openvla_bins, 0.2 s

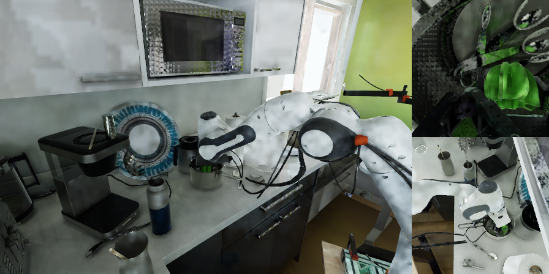R -1 174 1038, -3 77 63, -99 5 -11, 57. Camera 586, -1 -93 -36

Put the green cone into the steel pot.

128 128 128 127 128 127 208
